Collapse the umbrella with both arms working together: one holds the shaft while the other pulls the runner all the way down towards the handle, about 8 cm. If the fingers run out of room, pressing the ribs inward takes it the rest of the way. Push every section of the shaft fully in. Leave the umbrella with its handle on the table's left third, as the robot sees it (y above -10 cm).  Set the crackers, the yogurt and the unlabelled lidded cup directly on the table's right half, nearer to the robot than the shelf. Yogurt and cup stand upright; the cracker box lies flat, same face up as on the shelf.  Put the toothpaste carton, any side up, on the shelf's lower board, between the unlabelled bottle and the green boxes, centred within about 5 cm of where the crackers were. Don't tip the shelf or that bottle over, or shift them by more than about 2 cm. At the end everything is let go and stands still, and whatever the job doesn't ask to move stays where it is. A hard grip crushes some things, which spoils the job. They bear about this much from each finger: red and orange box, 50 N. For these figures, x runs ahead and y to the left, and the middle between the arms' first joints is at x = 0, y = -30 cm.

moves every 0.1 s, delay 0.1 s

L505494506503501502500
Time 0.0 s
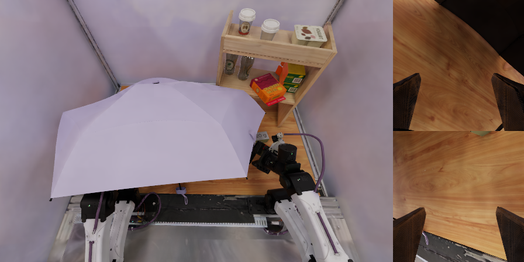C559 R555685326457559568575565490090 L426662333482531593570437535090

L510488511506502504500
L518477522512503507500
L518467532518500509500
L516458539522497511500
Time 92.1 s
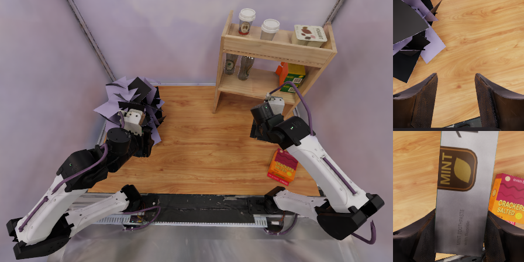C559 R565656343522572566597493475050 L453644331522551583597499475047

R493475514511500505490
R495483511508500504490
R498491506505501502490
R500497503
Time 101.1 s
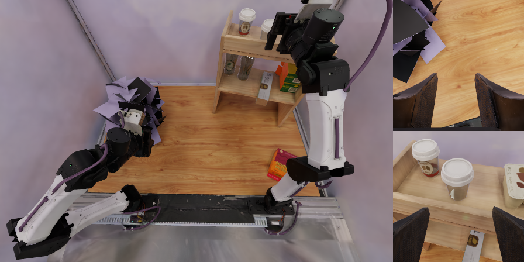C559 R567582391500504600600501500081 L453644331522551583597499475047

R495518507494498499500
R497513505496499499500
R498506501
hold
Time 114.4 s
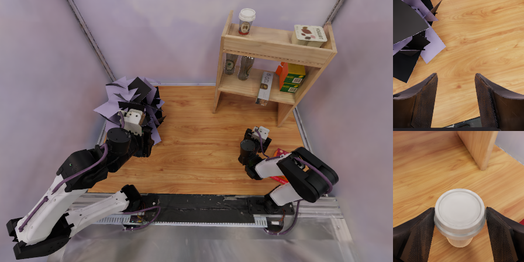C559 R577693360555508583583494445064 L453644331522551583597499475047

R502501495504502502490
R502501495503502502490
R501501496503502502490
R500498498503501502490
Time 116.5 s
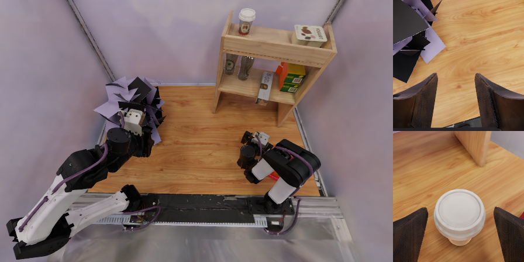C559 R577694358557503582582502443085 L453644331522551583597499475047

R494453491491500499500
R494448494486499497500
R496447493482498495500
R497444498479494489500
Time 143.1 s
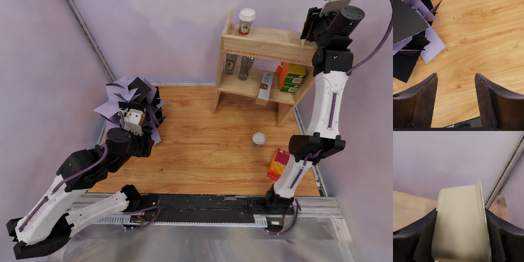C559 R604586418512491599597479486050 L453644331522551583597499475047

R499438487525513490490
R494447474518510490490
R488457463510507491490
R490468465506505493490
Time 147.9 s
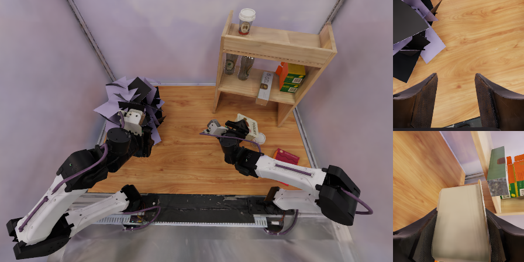C559 R544665357509519598543411513050 L453644331522551583597499475047

R491536495498502490490
R492535494499503490490
R492533494500503491490
R488541492500503490490
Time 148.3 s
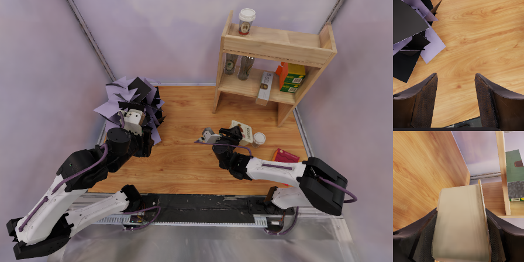C559 R541675356508521597537409516050 L453644331522551583597499475047

R493536493499503491490
R495532494500503491490
R496526494501504494490
R496529494501503493490
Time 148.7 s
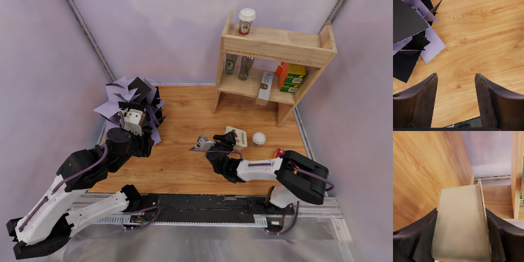C559 R536685354508522597530407519050 L453644331522551583597499475047

R497530493500503492490
R500525494500504493490
R502516495501504494490
R502514495501504494490
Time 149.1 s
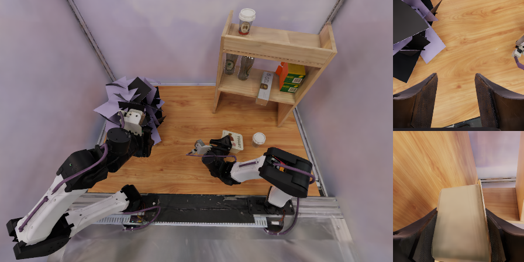C559 R533693353507523597527406520050 L453644331522551583597499475047

R502512496501504494490
R503514496501504493490
R503514496500504493490
R502514496501504494490
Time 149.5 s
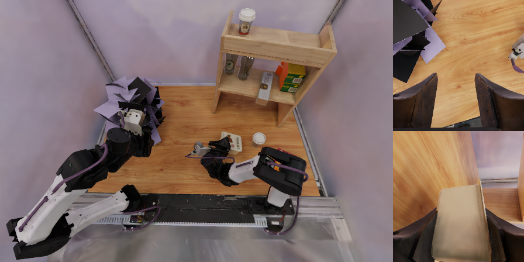C559 R532696353507523597526406520050 L453644331522551583597499475047

R502513496501504494490
R502511496501504494490
R504508497501504494490
R504504498501504495490
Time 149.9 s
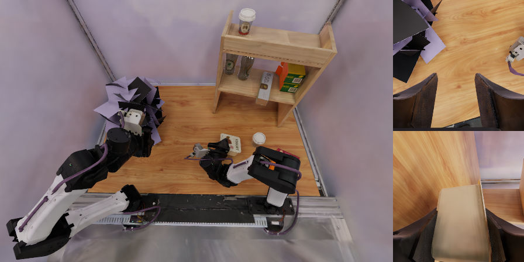C559 R531699352507523597525405521050 L453644331522551583597499475047

R504504498501505495490
R505504498501505495490
R505504498501504494490
R504503498501504494490
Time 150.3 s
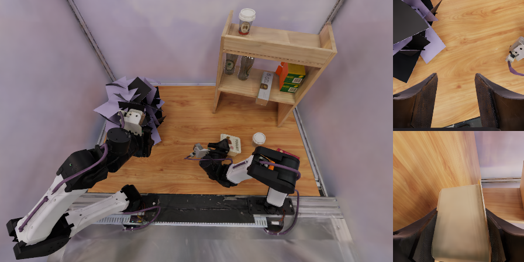C559 R532700352508523597525405520050 L453644331522551583597499475047

R502501499501503495490
R500499500501502497490
hold
hold
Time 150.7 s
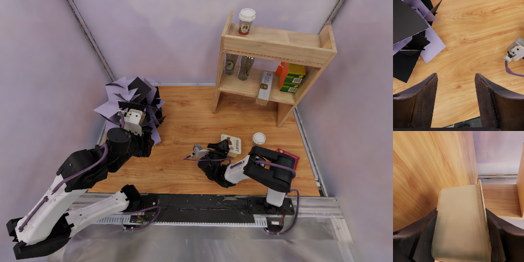C559 R532700351512521597522404518050 L453644331522551583597499475047

hold
hold
hold
R500505500
R500510500
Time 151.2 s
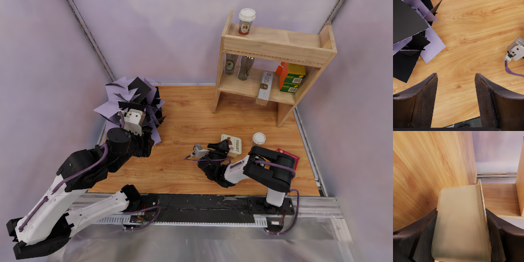C559 R532700351512521597522404518050 L453644331522551583597499475047

R500514500
R499514500
R500509500501500506505
R501504500502500510500
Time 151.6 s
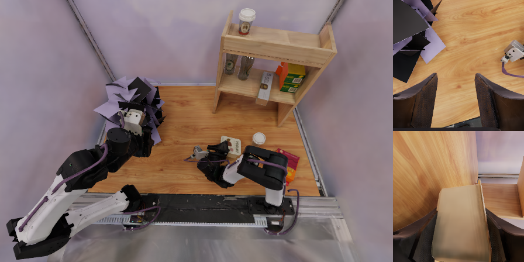C559 R533704351513522597518404520050 L453644331522551583597499475047

R505499500503502517514
R508498500503503523512
R509497500503504526523
R506495501504504529513
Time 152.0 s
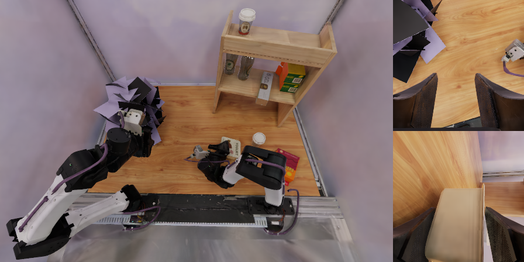C559 R533705351513521597528405517064 L453644331522551583597499475047

R495495503503504528513
R487500503502503525500
R478495502501502520500
R471490501501500517500
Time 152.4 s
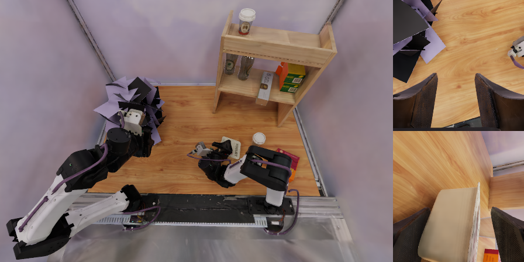C559 R532703352514520597547412511078 L453644331522551583597499475047

R469483498500500513500
R470479494499500509500
R478472492497502513500
R486465491495504517500
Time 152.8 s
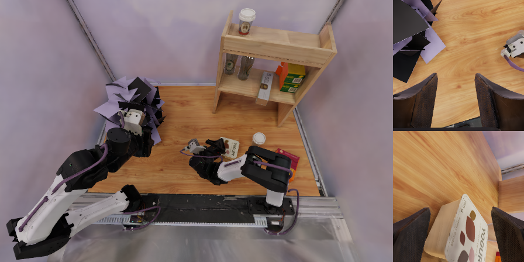C559 R522700352511520597555417511078 L453644331522551583597499475047

R494460490493506522500
R497459490491507525500
R499463488487505525500
R501468487484503525500
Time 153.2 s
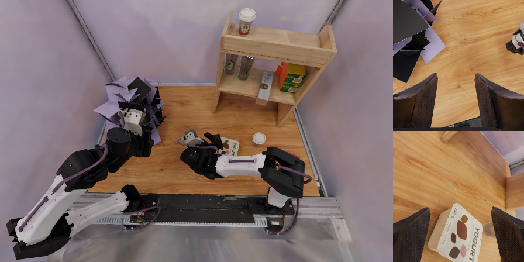C559 R515683351512524596573432508078 L453644331522551583597499475047

R503473488480500523500
R505475490478497522500
R506482492479496518500
R506487492481496515500
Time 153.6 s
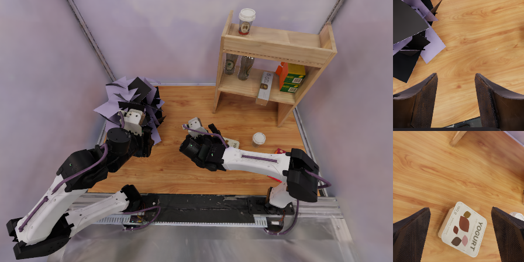C559 R514671349505538592586451516078 L453644331522551583597499475047

R503497492486496510500
R501503492490497506500
R501504494493498505500
R501502496495499505500
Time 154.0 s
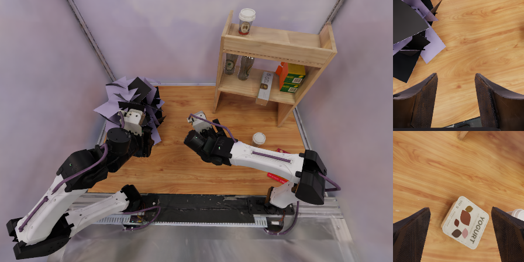C559 R515668348501547588588458522078 L453644331522551583597499475047

R500500497496499506500
R500500497496500506500
R501499498497500505500
R501498499498500503500
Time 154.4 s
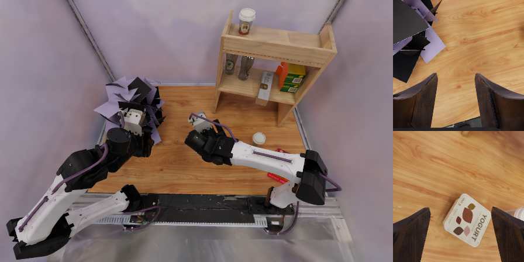C559 R515669348499550587588460524078 L453644331522551583597499475047

R500499499
hold
hold
hold
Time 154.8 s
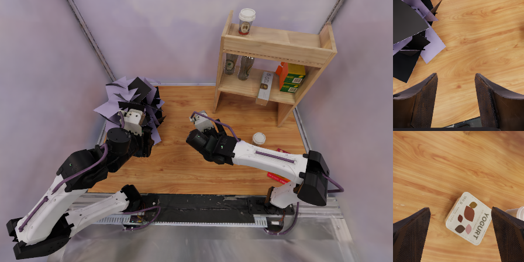C559 R515669347498552586589463525078 L453644331522551583597499475047

hold
hold
hold
hold
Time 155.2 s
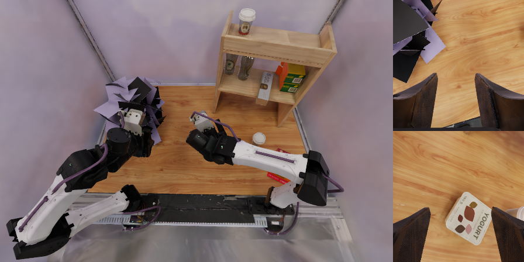C559 R515669347498552586589463525078 L453644331522551583597499475047

hold
hold
hold
hold
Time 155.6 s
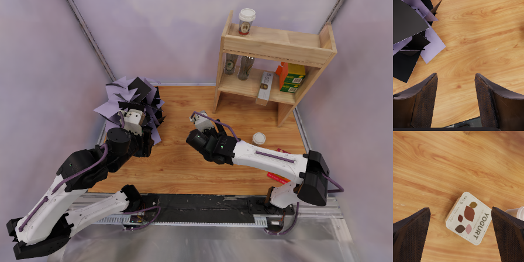C559 R515669347498552586589463525078 L453644331522551583597499475047

hold
hold
hold
hold
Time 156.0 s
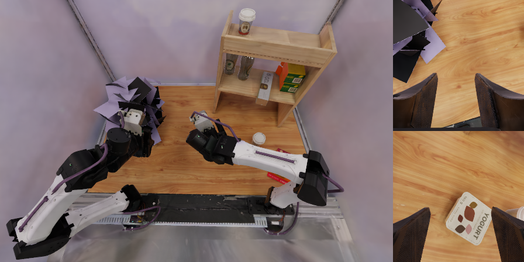C559 R515669347498552586589463525078 L453644331522551583597499475047

done
